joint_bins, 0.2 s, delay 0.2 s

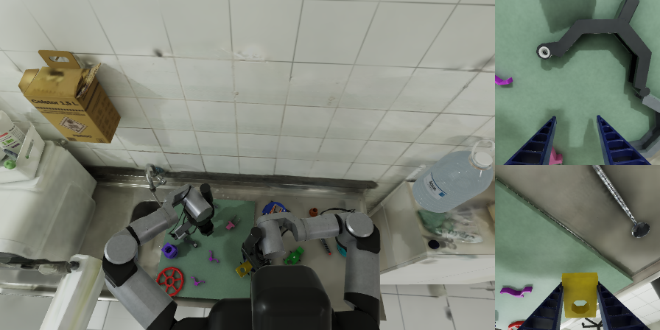R joints -89 -36 68 -115 -90 77 62, 220 56 79, -11 20 -97, -80 -59 -3, 38. L joints -93 72 -89 -101 100 74 -84, 377 236 56, -6 5 -100, 82 57 -2, 48. Camera 58 50 1170, 48 0 -88, -2 -100 -1

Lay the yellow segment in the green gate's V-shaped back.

131 118 126 121 127 129 123 0 128 128 128 128 128 128 128 121
